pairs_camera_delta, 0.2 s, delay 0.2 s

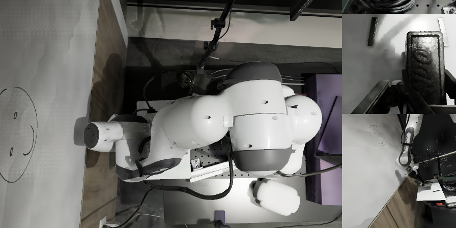R -56 97 1193, 48 11 87, 3 99 -14, 50. Camera 1312, 0 -13 -99

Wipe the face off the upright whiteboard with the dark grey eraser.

position x=-3 y=+0 z=-166 rotation rx=+0.4 ry=-15.4 rz=+2.4 grip=-40
